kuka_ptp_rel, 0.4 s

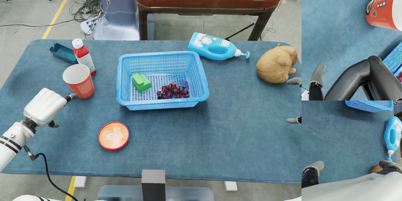R joints 6 -64 5 -93 -86 85 -9, 344 -405 186, 51 35 -79, 85 -5 52, 103, tips -1 64 145, -9 156 155, -15 77 85, -31 80 76, -49 80 72. L joints -16 -72 3 -88 95 79 33, 343 318 126, 35 -17 -92, 76 -52 39, 96, tips 7 64 141, 20 153 141, 24 82 99, 35 81 75, 51 81 66. Camera -1 1 703, 56 3 -83, 2 -100 -3

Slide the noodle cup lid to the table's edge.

L: PTP_REL {A1 -6.62, A2 -2.10, A3 0.87, A4 -1.62, A5 1.05, A6 -7.34, A7 12.64}
L: GRIP(90.8)
L: SET_thumb({thumb_x -0.1, thumb_y 1.5, thumb_z -0.5})
L: SET_index({index_x 0.1, index_y -1.3, index_z 0.3})
